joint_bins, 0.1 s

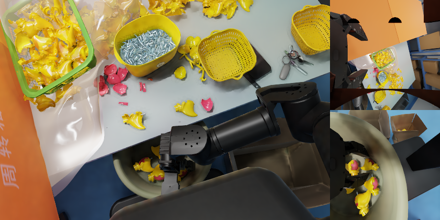R joints -46 -30 104 -105 36 21 81, 183 -64 -157, -17 -17 -97, 35 91 -22, 66. L joints -26 138 13 -96 140 79 -3, 369 343 531, 54 -12 -83, -27 -96 -3, 108. Camera 139 7 753, 29 -9 -95, -30 -95 0

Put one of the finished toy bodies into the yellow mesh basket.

129 129 128 131 128 127 126 154 128 128 128 128 128 128 128 255
